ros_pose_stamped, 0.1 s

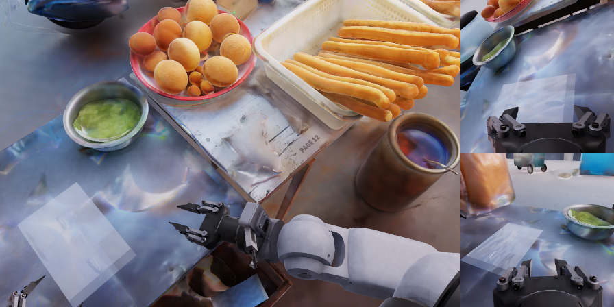R 407 -104 139, 82 37 -44, 42 -91 2, 39. L 447 159 110, 49 -62 -61, -86 -24 -46, 90. Camera 135 -12 856, 37 -34 -86, -67 -74 0
right_pose: {position: {x: 0.4066, y: -0.1038, z: 0.1392}, orientation: {x: -0.827, y: -0.185, z: -0.521, w: 0.104}}
right_gripper: {position: 0.0385}
left_pose: {position: {x: 0.4465, y: 0.1595, z: 0.1098}, orientation: {x: 0.654, y: -0.615, z: 0.437, w: 0.063}}
left_gripper: {position: 0.0898}

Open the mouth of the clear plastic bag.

right_pose: {position: {x: 0.4055, y: -0.0708, z: 0.1217}, orientation: {x: -0.830, y: -0.196, z: -0.511, w: 0.111}}
right_gripper: {position: 0.0271}
left_pose: {position: {x: 0.4545, y: 0.1536, z: 0.1090}, orientation: {x: 0.613, y: -0.675, z: 0.406, w: 0.061}}
